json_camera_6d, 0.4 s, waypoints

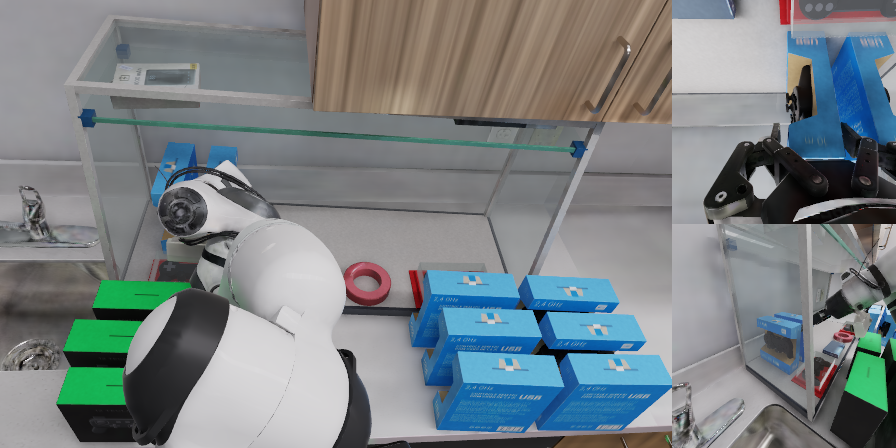R -243 -45 1064, -8 -7 99, -100 -5 -8, 71. Camera 923, 10 -70 -71
{"arm": {"position": [-0.243, -0.045, 1.064], "rotation": [-0.059, 0.996, 0.070, -0.995, -0.053, -0.084], "gripper": 0.071}}

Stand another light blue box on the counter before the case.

{"arm": {"position": [-0.239, -0.049, 1.059], "rotation": [-0.061, 0.994, 0.087, -0.996, -0.055, -0.070], "gripper": 0.016}}
